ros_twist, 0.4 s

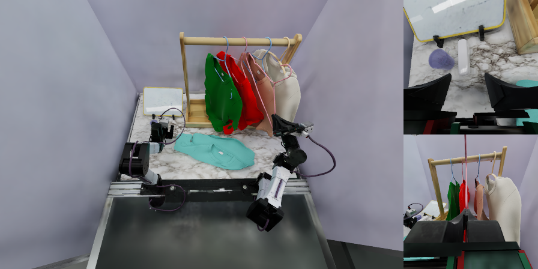R 247 -307 383, 84 31 45, 34 -94 2, 4. L 387 298 46, 89 -2 -46, -11 -98 -18, 90. Camera -165 44 952, 49 -1 -87, -2 -100 0

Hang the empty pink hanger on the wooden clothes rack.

right_twist: {linear: {x: 0.044, y: -0.002, z: 0.038}, angular: {x: -0.02, y: 0.19, z: 0.04}}
right_gripper: {position: 0.000}
left_twist: {linear: {x: 0.000, y: 0.000, z: 0.000}, angular: {x: 0.00, y: 0.00, z: 0.00}}
left_gripper: {position: 0.090}
